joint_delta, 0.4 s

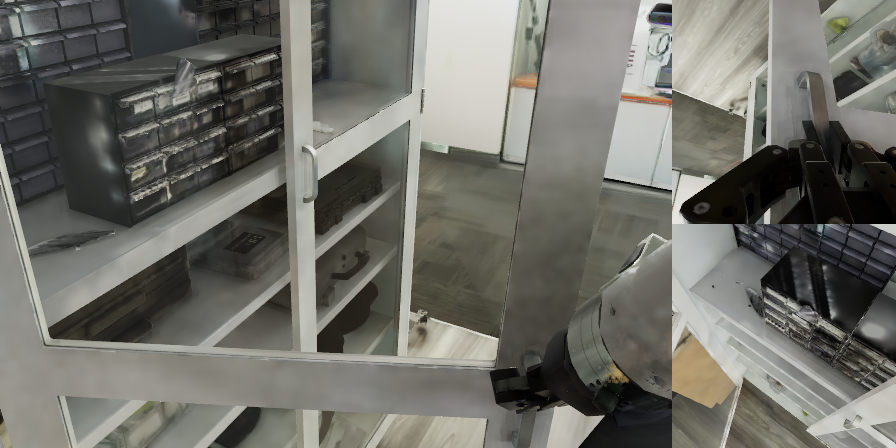R joints -10 -36 75 -139 -1 119 106, 265 332 -2, 42 -42 -80, 73 69 2, 15. Camera 166 807 412, 50 -74 -45, -83 -56 0

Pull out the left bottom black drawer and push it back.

R489514500514505486491528
